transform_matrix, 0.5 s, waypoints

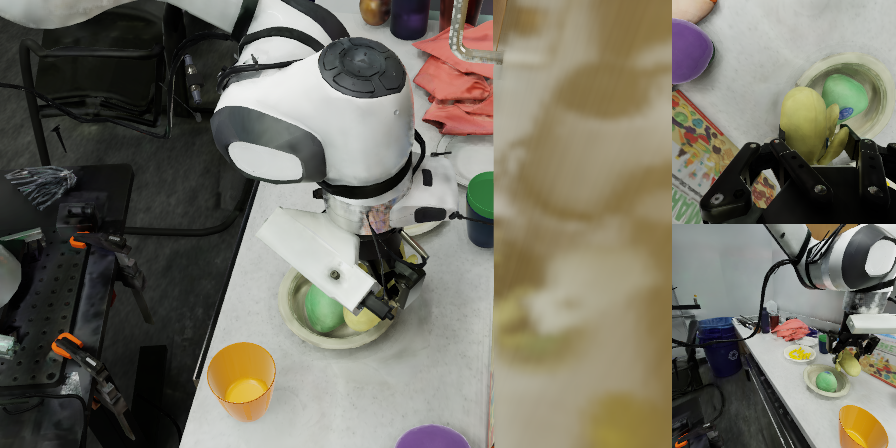R 596 -184 106, 6 6 -100, -66 75 0, 62. Camera 528 -653 785, 4 64 -76, 100 -6 0
matrix: -0.745 -0.664 0.060 0.596 -0.662 0.748 0.058 -0.184 -0.083 0.003 -0.997 0.106; gripper: 0.062

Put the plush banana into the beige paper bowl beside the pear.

matrix: -0.603 -0.796 0.048 0.588 -0.793 0.605 0.068 -0.184 -0.083 0.003 -0.997 0.092; gripper: 0.023
